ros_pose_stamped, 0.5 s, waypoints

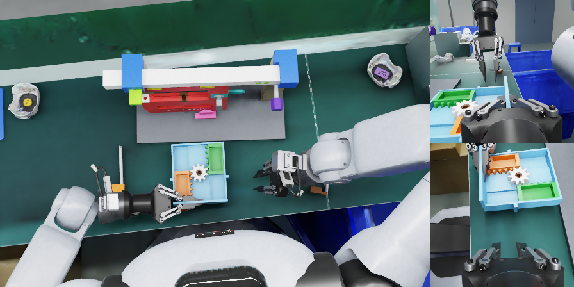R 218 -114 48, -2 46 -89, 99 -11 -7, 27. L 185 20 69, -5 -96 -26, -100 5 2, 6. Camera 120 -3 1273, 17 -2 -99, -11 -99 0
right_pose: {position: {x: 0.2180, y: -0.1143, z: 0.0480}, orientation: {x: -0.728, y: -0.642, z: -0.152, w: 0.185}}
right_gripper: {position: 0.0273}
left_pose: {position: {x: 0.1853, y: 0.0205, z: 0.0686}, orientation: {x: 0.551, y: -0.572, z: 0.413, w: 0.446}}
left_gripper: {position: 0.0060}

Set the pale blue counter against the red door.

right_pose: {position: {x: 0.1902, y: -0.2448, z: 0.0479}, orientation: {x: -0.749, y: -0.595, z: -0.213, w: 0.197}}
right_gripper: {position: 0.0274}
left_pose: {position: {x: 0.2606, y: 0.0434, z: 0.1274}, orientation: {x: 0.538, y: -0.582, z: 0.413, w: 0.449}}
left_gripper: {position: 0.0000}
